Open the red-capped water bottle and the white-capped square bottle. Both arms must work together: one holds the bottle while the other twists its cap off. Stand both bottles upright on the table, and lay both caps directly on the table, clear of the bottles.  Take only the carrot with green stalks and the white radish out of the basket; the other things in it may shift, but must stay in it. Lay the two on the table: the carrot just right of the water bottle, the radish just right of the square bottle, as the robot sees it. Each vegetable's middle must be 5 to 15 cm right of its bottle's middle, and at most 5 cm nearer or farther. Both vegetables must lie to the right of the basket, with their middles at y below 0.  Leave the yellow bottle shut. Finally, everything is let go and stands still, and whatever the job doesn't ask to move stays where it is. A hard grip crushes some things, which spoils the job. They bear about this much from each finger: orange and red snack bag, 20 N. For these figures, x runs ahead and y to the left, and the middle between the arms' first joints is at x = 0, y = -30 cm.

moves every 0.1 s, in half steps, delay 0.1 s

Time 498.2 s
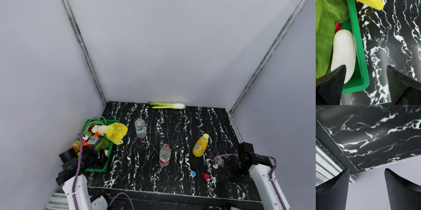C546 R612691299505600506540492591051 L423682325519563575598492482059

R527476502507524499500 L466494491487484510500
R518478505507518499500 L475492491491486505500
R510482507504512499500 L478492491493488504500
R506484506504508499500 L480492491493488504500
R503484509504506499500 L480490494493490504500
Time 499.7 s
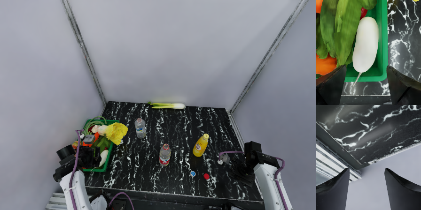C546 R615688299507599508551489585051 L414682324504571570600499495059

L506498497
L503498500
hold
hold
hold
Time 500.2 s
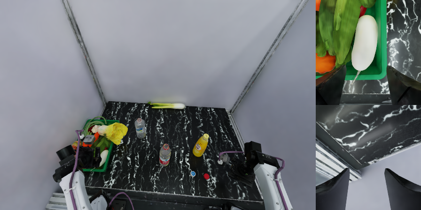C546 R615688299507599508551489585051 L415682323504572570600499495059

L500504500487504501500
L497508497474508502500
L494518497460512505500
L493534490448514506500
L492548483442514509500
L491554479439514512500
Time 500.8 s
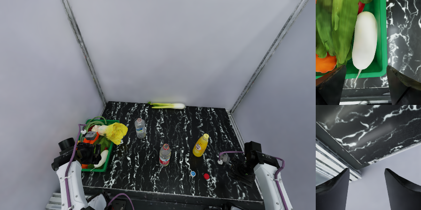C546 R615687299507599508551489585051 L414684325509584554599496490059

L490558481445514514500
L490568487449514513500
L492574491464510512500
L493572498477506511500
L493564504490504510500
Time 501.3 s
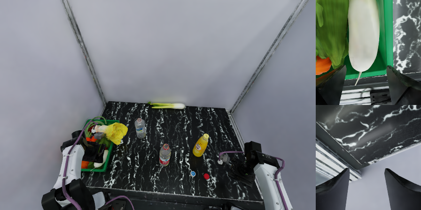C546 R615687299507599508551489585051 L414694325509595530599496484059

L496564504493504507500
L499562504494502506500
L500558506494502506500
L501544501494500506500
L500534497494500506500
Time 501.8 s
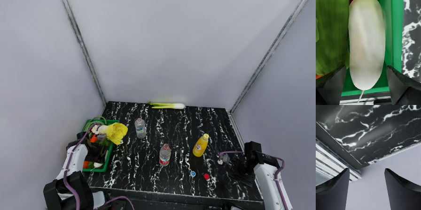C546 R615687299507599508551489585051 L414702327507595529598498483059

L500524492494500506500
L500524489493500504500
L502524484491502503500
L503524483491502503500
L503522486493502501460
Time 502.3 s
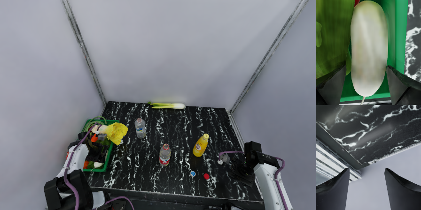C546 R615687299507599508551489585051 L413703328506595529599499483059

L502514490496502501460
L499506496499500501460
L499506496497500500460
L500492497497500500460
L500476497
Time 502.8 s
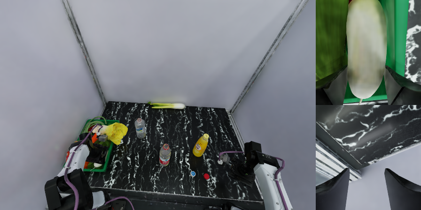C546 R615687299507599508551489585051 L414704327506596528598499483050

L500446497
L500416497
L500398500
L501394499
L506422492
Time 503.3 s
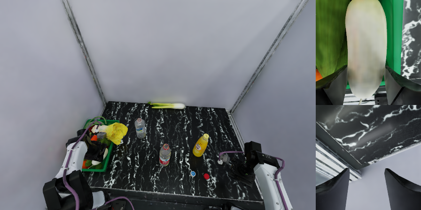C546 R615687299507599508551489585051 L413694328505596527599499483050

L507448487
L507468487
L506474492
L503472497
L503472500506502500490
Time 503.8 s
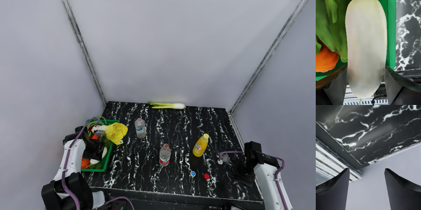C546 R615687299507599508551489585051 L413691326506597524599498483050

L501474501507502502490
L501480504506500500490
L501492501
hold
L503502503
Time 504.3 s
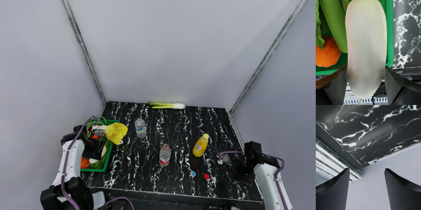C546 R615687299507599508551489585051 L413687326505596527599500483050

L503502503
L501502504
L500502503
L500502503
L500504503
L500504503
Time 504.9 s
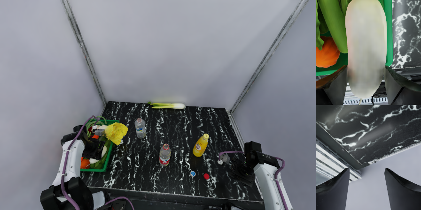C546 R615687299507599508551489585051 L414687326506596527599499483050

hold
hold
hold
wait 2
L516498496509506495490
L533496488516510490490
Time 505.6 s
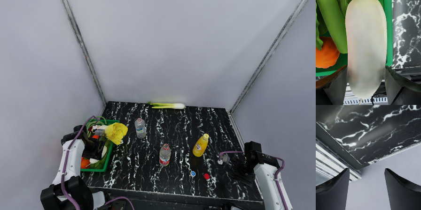C546 R615687299507599508551489585051 L414688326507596527598498483050

L555496486524514485490
L571500479527516482490
L579504487526514484490
L584510497522512485490
L582516510519508488490
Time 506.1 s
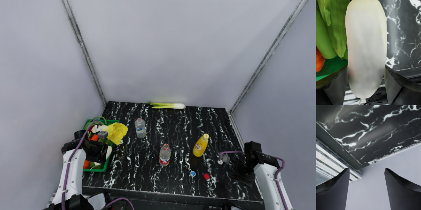C546 R615687299507599508551489585051 L425686324517590539596494473050

L577518517514502489490
L573518524514498492490
L570518530511496495490
L563518531511496497490
L557516534513496499490
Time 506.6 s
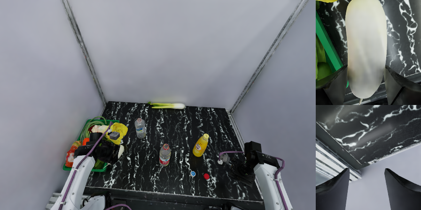C546 R615687299507599508551489585051 L441689327525587543593491465050

L555514534514498497490
L557514534514502497490
L559512535514506495490
L560512537514508495490
L557514539514508495490
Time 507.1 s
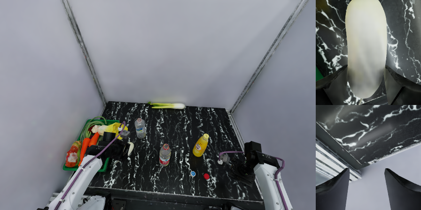C546 R615687299507599508551489585051 L454690332531582547590491457050

L559514541517506495490
L559514544516502496490
L557514548516500496490
L554514553514494497490
L553514558514490497490
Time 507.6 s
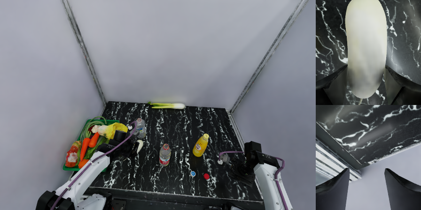C546 R615687299507599508551489585051 L467692338538579548586490449050

L551510562516484499490
L551504567517480497490
L551498576517476497490
L549494583518472499490
L548494584518470499490
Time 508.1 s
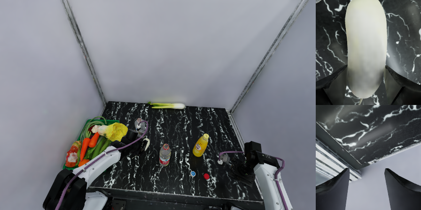C546 R615687299507599508551489585051 L478698345534579550588492453050

L547496580517468500490
L544498577514466500490
L542500579514466500490
L541502577514464500490
L540504576513462502490
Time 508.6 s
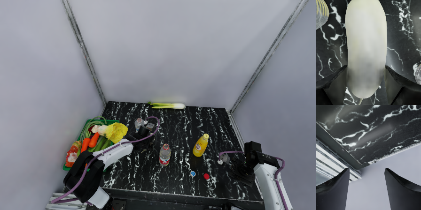C546 R615687299507599508551489585051 L488702356525579556594495465050

L540506573513462502490
L538506574513460504490
L534510570511460506490
L530512568508460506490
L520520556507462507490
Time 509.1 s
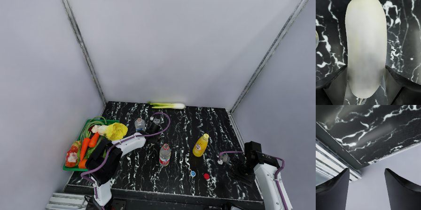C546 R615687299507599508551489585051 L499706369514578561598497481050

L510528545507464507490
L497532528505472509490
L488532517506480506490
L484516512506486506490
L484512510504488504490
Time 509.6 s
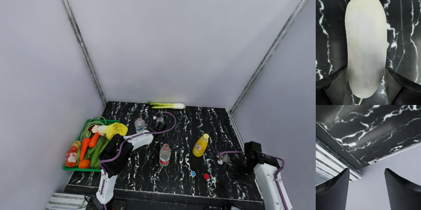C546 R615687299507599508551489585051 L502711374506578563600499492050

L486512505504490504490
L486512505504490504490
L484512504504492507517
L484512504504492507517
L483488494503494506516
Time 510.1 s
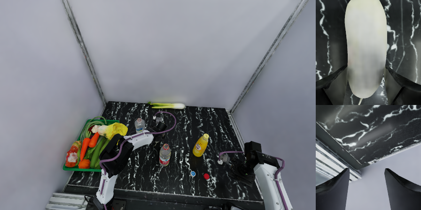C546 R615687299507599508551489585051 L502711374504577563600499494065

L488460484503494503500
L464422468504494501500
L439390454504494501500
L412364449507494499500
L395358448509494497500
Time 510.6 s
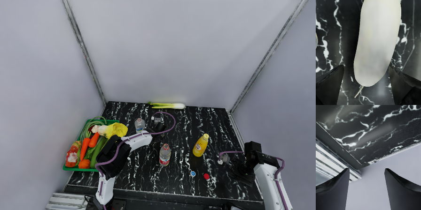C546 R615687299507599508551489585051 L496703369501577564600501497066

L378376451507492502500
L369400448500492506500
L374414444497496508500
L377418441496498507500
L378420437496500507500
